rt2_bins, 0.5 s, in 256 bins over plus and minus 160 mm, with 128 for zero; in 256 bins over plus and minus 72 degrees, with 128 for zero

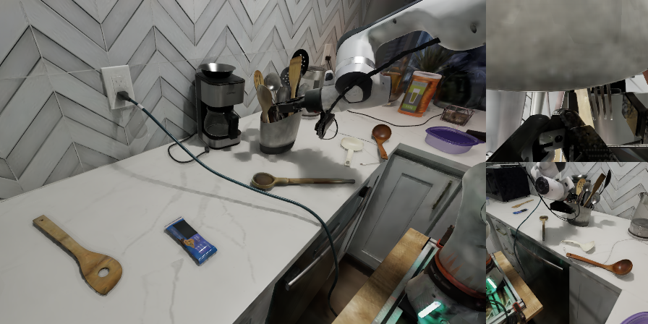R 632 3 177, 86 35 -37, -35 93 5, 40. Camera 77 617 468, 64 -55 -54, -62 -78 6

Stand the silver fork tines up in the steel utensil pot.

0 75 106 166 129 128 128 130
